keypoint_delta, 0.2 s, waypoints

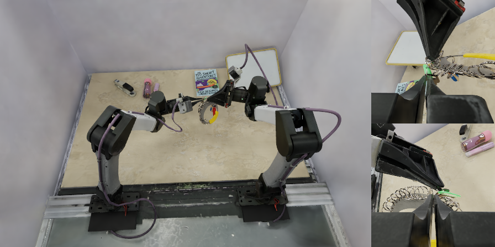R 102 671 534, -97 2 23, 22 37 90, 2. L 58 688 539, 97 -7 22, 22 58 -78, 2. Camera 879, -1 86 52, 100 1 0

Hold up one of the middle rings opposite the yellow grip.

R500500500501502504499498496 L499503499499499505501504498
